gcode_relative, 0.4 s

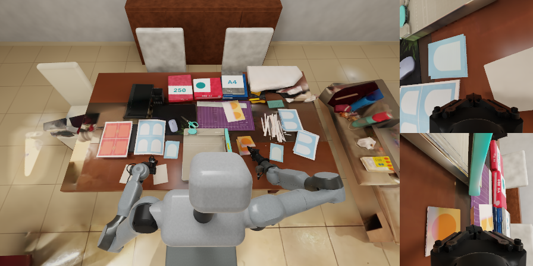R 509 -328 96, 83 35 -44, 45 5 89, 2. L 425 310 39, 56 -17 -81, -81 10 -58, 0. Camera -114 13 1398, 49 0 -87, 0 -100 0

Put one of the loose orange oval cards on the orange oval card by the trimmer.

T1 G91 G1 X-1.3 Y-0.3 Z-27.8 A-0.5 B-0.1 C-0.7 S26.4
T2 G91 G1 X0.1 Y-0.2 Z0.3
